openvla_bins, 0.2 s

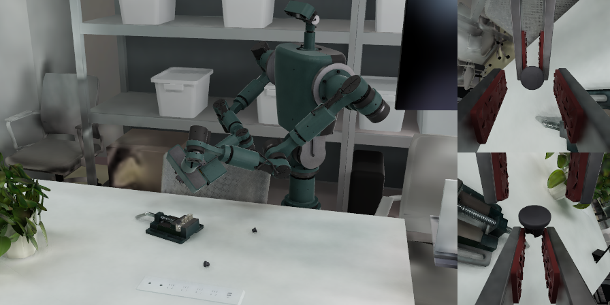R -165 88 1842, -77 56 -31, -60 -80 6, 11. L -160 79 1803, -22 24 95, 60 79 -6, 31. Camera 870, 0 -94 -34

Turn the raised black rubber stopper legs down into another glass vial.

128 128 128 128 128 128 18 128 129 130 128 128 128 93
